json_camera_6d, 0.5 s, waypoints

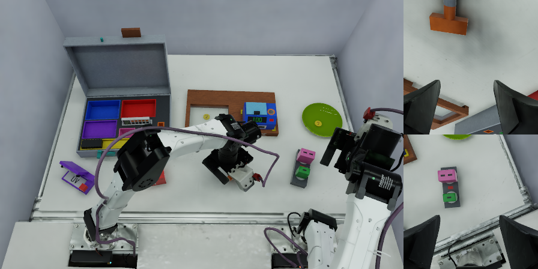R 384 69 791, 29 -21 94, 91 36 -20, 79. L 63 93 988, 7 53 85, -75 58 -31, 72. Camera 976, 0 -49 -87
{"right": {"position": [0.384, 0.069, 0.791], "rotation": [0.293, -0.910, -0.293, 0.913, 0.358, -0.198], "gripper": 0.079}, "left": {"position": [0.063, 0.093, 0.988], "rotation": [0.654, 0.618, -0.436, -0.753, 0.582, -0.306], "gripper": 0.072}}

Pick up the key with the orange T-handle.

{"right": {"position": [0.384, 0.069, 0.791], "rotation": [0.293, -0.910, -0.293, 0.913, 0.358, -0.198], "gripper": 0.080}, "left": {"position": [0.117, 0.123, 0.986], "rotation": [0.535, 0.736, -0.415, -0.845, 0.469, -0.259], "gripper": 0.072}}
